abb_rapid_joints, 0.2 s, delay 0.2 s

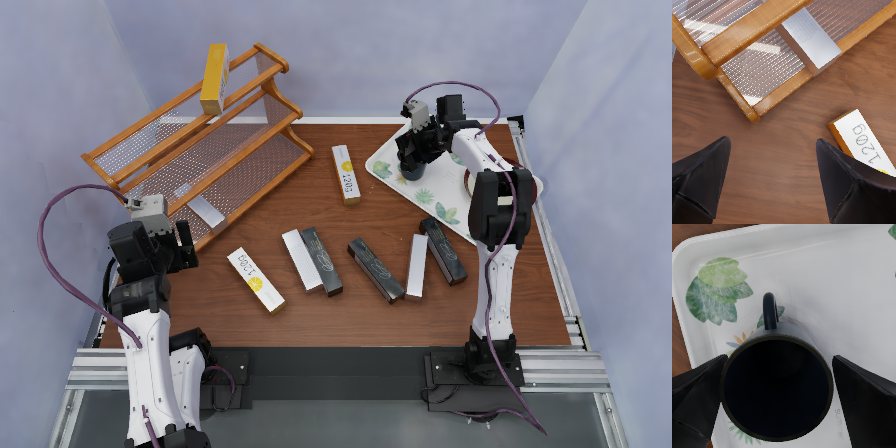R joints 5 134 112 -33 -22 -28, 559 -209 68, 49 42 -76, 64 -77 -1, 86. L joints 19 35 35 -35 7 5, 222 364 173, 80 15 -57, 18 -98 0, 69. Camera -168 16 966, 49 -1 -87, 0 -100 1
T_ROB_R: MoveAbsJ [5.5,133.8,112.2,-32.8,-22.0,-27.6], vmax, fine, tool0;
T_ROB_R: g_MoveTo 86.0;
T_ROB_L: MoveAbsJ [18.8,35.0,34.9,-34.8,7.2,5.3], vmax, fine, tool0;
T_ROB_L: g_MoveTo 69.0;

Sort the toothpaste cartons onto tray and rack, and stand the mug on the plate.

T_ROB_R: MoveAbsJ [5.5,133.2,111.7,-32.5,-21.8,-27.5], vmax, fine, tool0;
T_ROB_R: g_MoveTo 28.4;
T_ROB_L: g_MoveTo 70.1;
